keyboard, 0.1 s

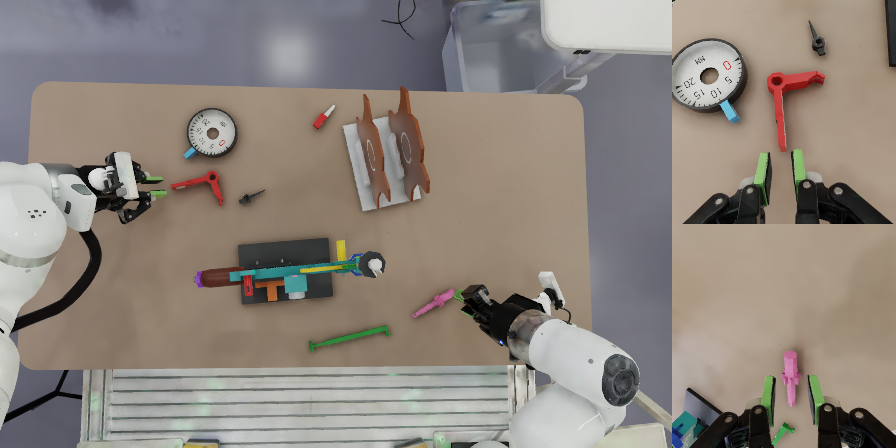R 318 957 -78, -33 91 24, 52 39 -76, 28. L -298 960 151, 61 78 16, 27 -2 -96, 18. Camera 1020, 6 99 8, 100 -6 0

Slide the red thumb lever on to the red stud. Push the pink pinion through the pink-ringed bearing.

L> f1
